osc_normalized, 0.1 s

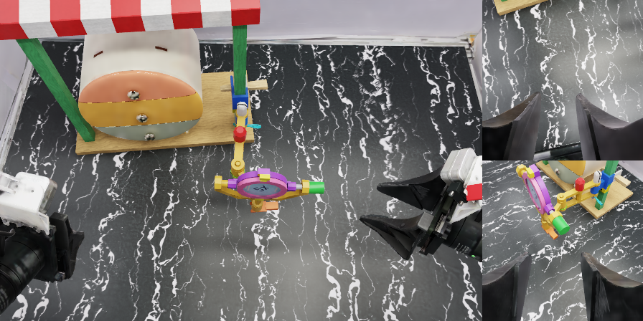R 211 -180 295, 52 84 -16, 85 -53 -1, 52. L 172 277 238, 81 -17 -56, -21 -98 1, 36. Camera -7 10 853, 44 1 -90, 3 -100 0

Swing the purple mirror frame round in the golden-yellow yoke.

[-0.002, 0.002, -0.001, 0.000, 0.000, 0.000, -0.17, 0.000, 0.000, 0.000, 0.000, 0.000, 0.000, 0.20]
